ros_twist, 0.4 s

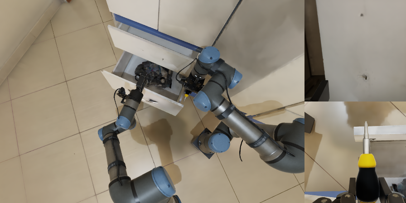R 350 -377 403, -7 18 -98, 94 33 0, 27. L 587 -257 433, 39 -92 -8, -3 -10 99, 88. Camera 293 -14 1269, 18 -19 -97, -71 -70 0

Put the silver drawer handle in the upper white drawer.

right_twist: {linear: {x: 0.000, y: 0.000, z: 0.000}, angular: {x: 0.00, y: 0.00, z: 0.00}}
right_gripper: {position: 0.000}
left_twist: {linear: {x: -0.062, y: 0.134, z: -0.046}, angular: {x: -0.13, y: -0.17, z: 0.01}}
left_gripper: {position: 0.088}
